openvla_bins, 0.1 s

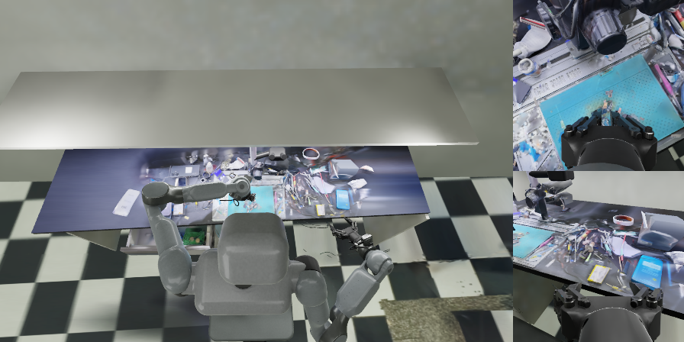R 413 258 1297, -31 -38 87, 92 -34 18, 89. L -38 146 1406, 13 23 97, 90 38 -21, 18. Camera 1355, -1 -47 -88

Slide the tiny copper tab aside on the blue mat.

128 128 128 128 128 128 255 129 126 133 128 129 131 46
